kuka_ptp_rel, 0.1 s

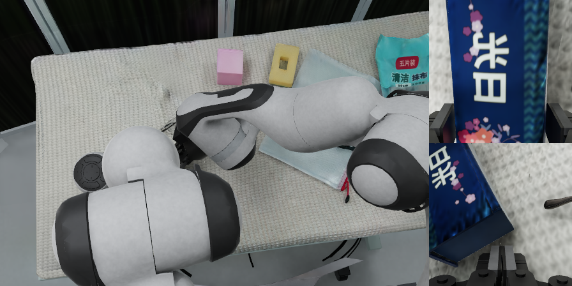R joints 15 42 30 -113 73 159 -146, 439 238 24, -9 71 -70, 90 -25 -36, 1. L joints -16 16 20 -151 -79 176 118, 409 364 28, 23 3 -97, -96 -12 -24, 54. Camera 44 170 1180, 35 -5 -93, -14 -99 0

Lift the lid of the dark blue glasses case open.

R: PTP_REL {A1 0.33, A2 0.15, A3 -0.06, A4 0.31, A5 -0.08, A6 0.11, A7 0.26}
R: GRIP(0.0)
L: GRIP(14.7)
